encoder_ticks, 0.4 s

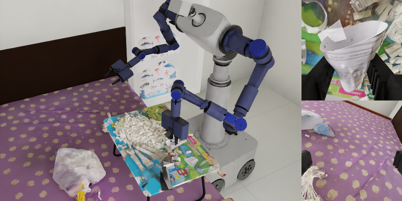R joints -83 67 107 -133 21 29 -10, 442 -430 328, 93 0 -37, 11 -95 28, 82. L joints -5 76 -50 -89 -43 117 -52, 489 341 360, 1 0 -100, 12 -99 0, 27. Camera 1279 1296 1452, -46 -68 -56, -83 56 0
1103,2810,3267,534,2291,2372,1936,82,1992,2915,1484,1038,1555,3380,1458,27

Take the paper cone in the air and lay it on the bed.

1135,2698,3241,495,2405,2400,1947,82,1980,2944,1405,1033,1472,3372,1461,0
